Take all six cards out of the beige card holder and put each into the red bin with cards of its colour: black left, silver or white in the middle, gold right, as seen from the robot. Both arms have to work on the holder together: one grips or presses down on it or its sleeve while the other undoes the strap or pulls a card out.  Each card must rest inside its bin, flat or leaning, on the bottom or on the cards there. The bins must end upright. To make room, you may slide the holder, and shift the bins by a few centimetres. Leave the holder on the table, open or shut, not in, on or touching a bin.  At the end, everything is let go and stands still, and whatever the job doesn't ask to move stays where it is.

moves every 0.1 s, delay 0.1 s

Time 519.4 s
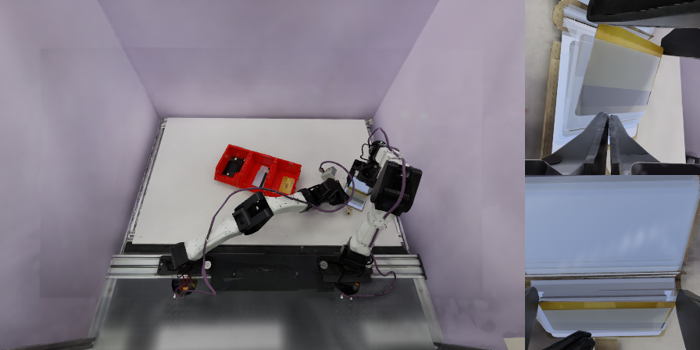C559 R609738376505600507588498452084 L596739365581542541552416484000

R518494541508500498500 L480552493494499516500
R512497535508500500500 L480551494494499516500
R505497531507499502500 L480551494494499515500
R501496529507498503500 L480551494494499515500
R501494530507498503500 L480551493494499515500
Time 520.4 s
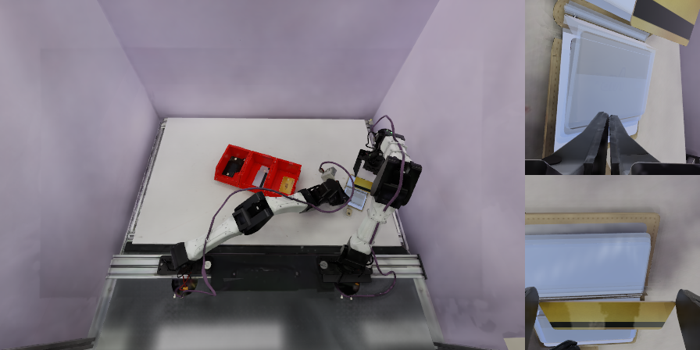C559 R617732386511599508590493457084 L596739365581542541551416484000

R492501519507499505500 L481550494494499516500
R493501521507500505500 L480551494494499516500
R493501521508500505500 L481551494494499516500
R494501520507500505500 L481550494494499516500
R495500517507500504500 L481551494494499516500
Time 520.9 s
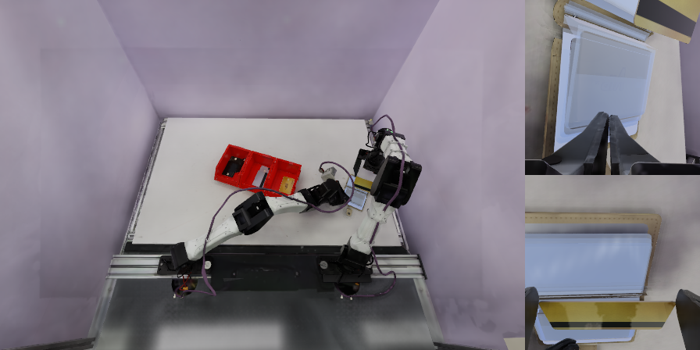C559 R617732386510599508591494458084 L596739365581542541551416484000

R497499515506501503500 L481550494494499516500
R498499510505501502500 L481551494494499516500
R499499506 L481550494494499516500
R499500502 L481550494494499516500
L480550494494499516500
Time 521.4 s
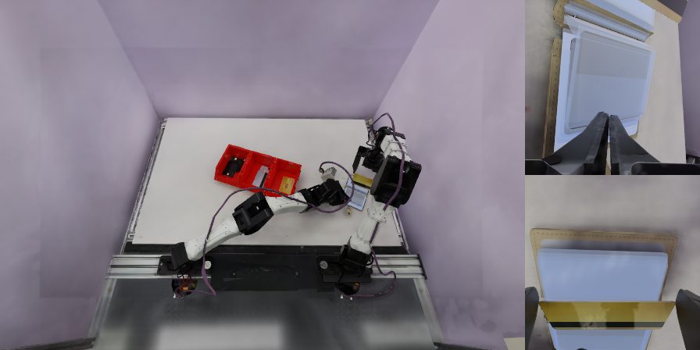C559 R616732390507599514591500458084 L596739365581542541551416484000

L480550494494499516500
R501500498 L481551494494499516500
R501500498 L481551494494499516500
L481550494494499516500
L480550494494499516500
L480550494494499516500
L481550494494499516500
L481551494494499516500
L481551494494499516500
L481550494494499516500
R498489499504498498500 L483532494495500513500
R496479500508496496500 L485513494497501510500
R494469500513494495500 L487495494498501508500
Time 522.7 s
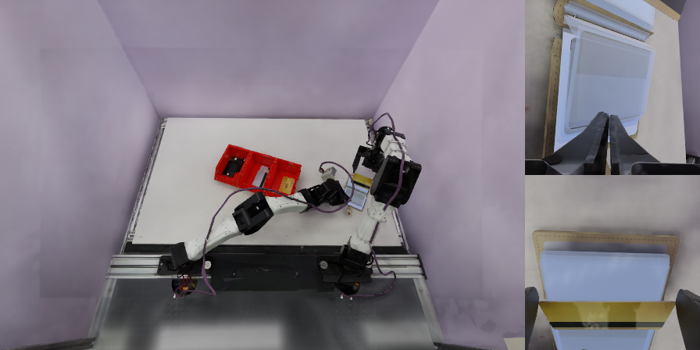C559 R616732391506599514591500458084 L596739365581542541552416484000

R494458503517493493500 L491476496499502504500
R494453507521491492500 L497458498501502499500
R493457509521489492500 L502440500503502494500
R491464508520488493500 L505438501504502492500
R490468508519487493500 L508438503505502490500
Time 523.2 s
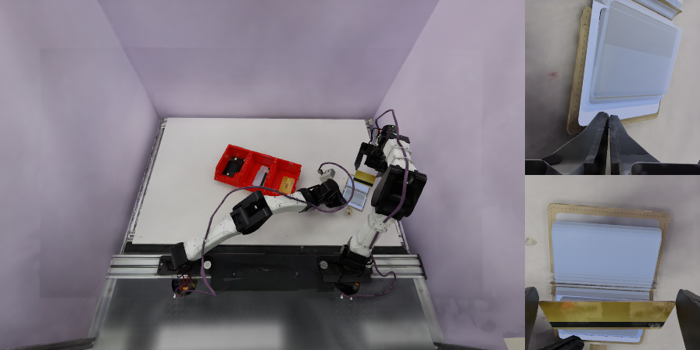C559 R614720388512595531592501462084 L592740362577551538559421485000

R487469508519487493500 L497424504505501489500
R484468509520487492500 L485412505505501489500
R468471509517479494500 L470398507505501489500
R454476508514472495500 L465382512506501486500
R433484507510463496500 L451383515505501487500
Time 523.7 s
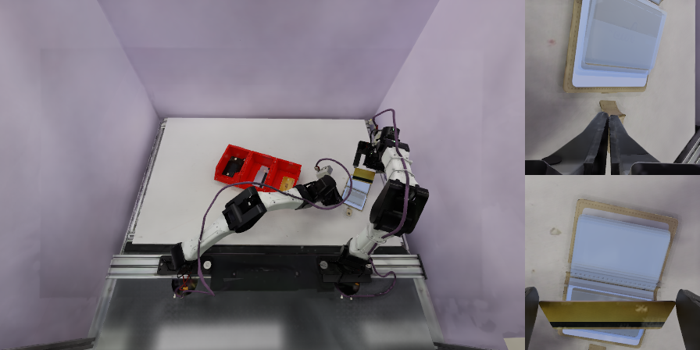C559 R608712388511587548597501475084 L584730361576553537561422485000

R419492504506458497500 L440394514504501491500
R411495501504455498500 L430416504502501495500
R409496499503455499500 L426432495502502497500
R410497495502455499500 L425452478502502498500
R410499491501455499500 L426465466502502498500
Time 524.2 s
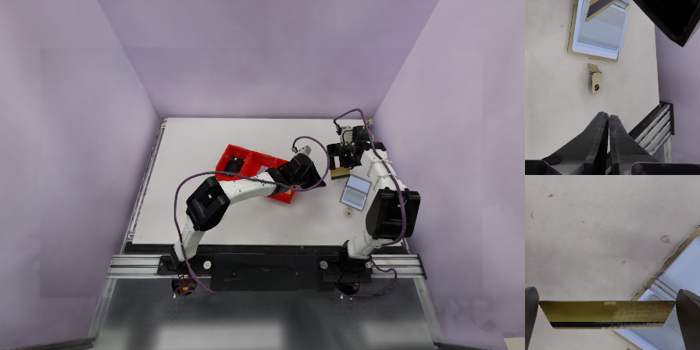C559 R577710389487585551597500525084 L557704364576552540561421487000

R409499490500455499500 L427474457503501498500
R410500492500455499500 L428478454504501497500
R410500495500456499500 L429480454505500497500
R410501494500456500500 L429482455506499497500
R410501492499455500500 L430484457506498497500
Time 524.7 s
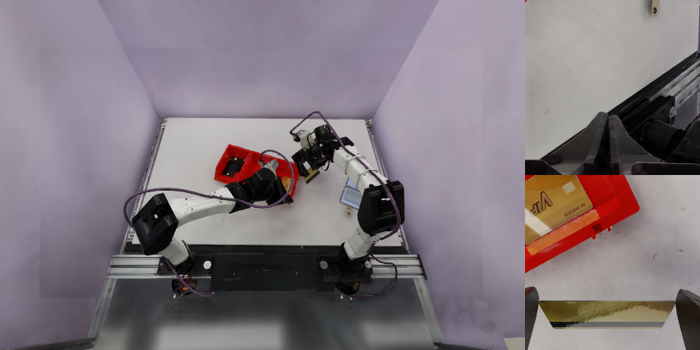C559 R543711386464586536570500571084 L524704345572558538566426488000

R410500491499455500500 L429489457505498498500
R438500492499467500500 L453489474505498498500
R467500491499479500500 L477490489504498498500
R492500491499490500500 L498491502503498499500
R500497495500495501500 L504494505
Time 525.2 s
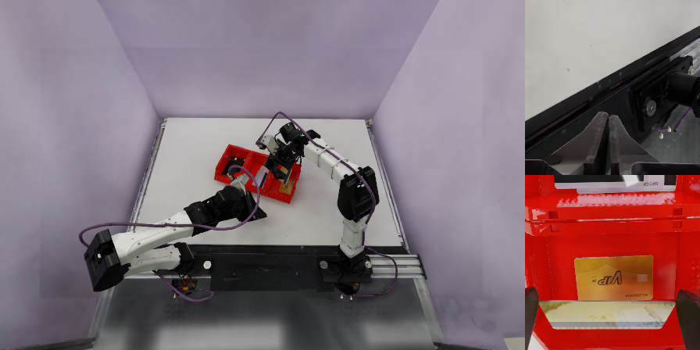C559 R516712384454587517536501593084 L502702331572556541566426487000

R499496498501496501500 L504492504
R498496498501497502500 L506486504503500496500
R499496499501497502500 L506486504503500496500
R499496499 L506486503503500496500
R500496499 L506486503503500496500
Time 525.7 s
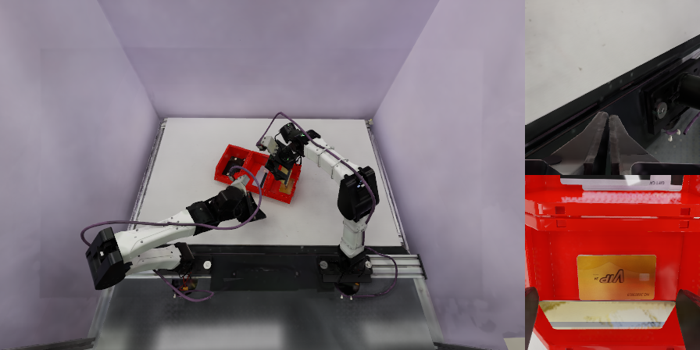C559 R516712383453587515533501594084 L501704331570559541568428488000

R500496499 L506486503503500496500
R500497499 L505488503502500496500
R500497499 L503491503501500497500
R500497500 L501496501
R500498500
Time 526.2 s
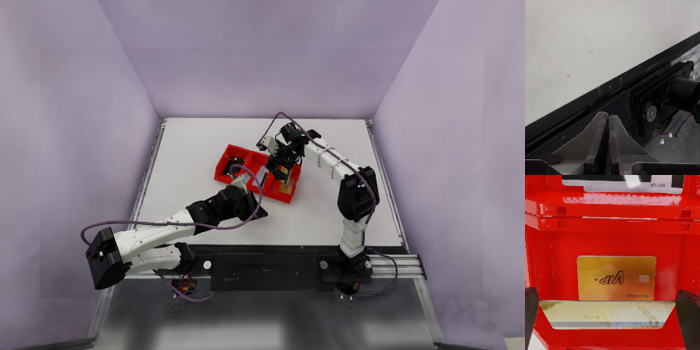C559 R516712383452586515532501595084 L503701332571556542566426486000

hold
hold
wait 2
R502516500
R503531499
R503542500
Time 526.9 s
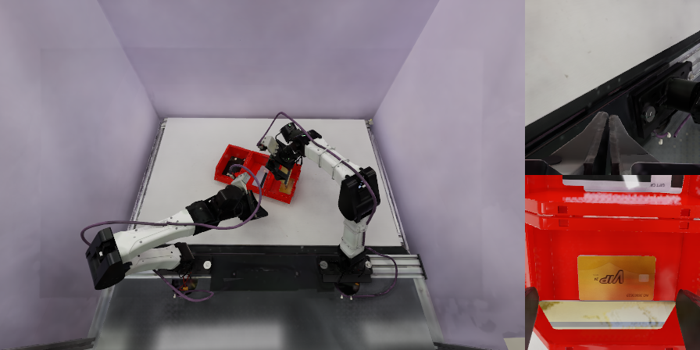C559 R517713383452586515532501595084 L503701332572555543565426486000

R502544505
R498534510504500502500
R496528513504500502500
R494525512504500502500
R495526511
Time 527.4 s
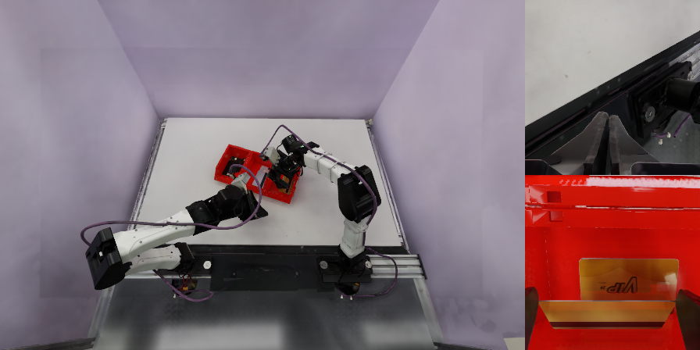C559 R519725381453587515533502595084 L503701332572555543565426486000

R497525507
R497521506
R497516506499500499514
R498514505499500499505
R498514504
